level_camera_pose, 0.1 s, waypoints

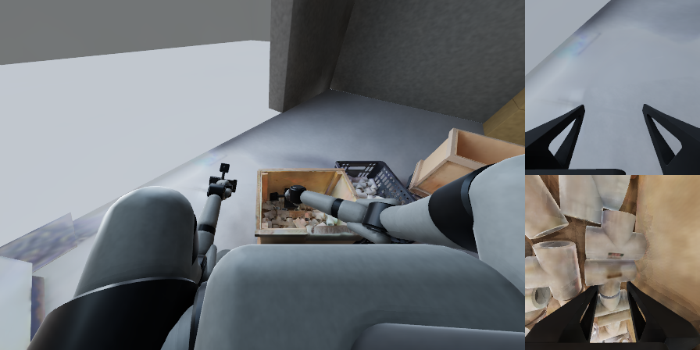R 146 706 450, 2 98 22, 4 -22 97, 44. L -212 618 530, -11 65 75, 98 20 -3, 89. Base. Camera 740, 0 72 69, 100 0 0
R536677363502598522504478597044 L447655383489565575598520497089 B500500500

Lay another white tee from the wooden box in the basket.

R536677362502598521505479598020 L447655382489565575598521497089
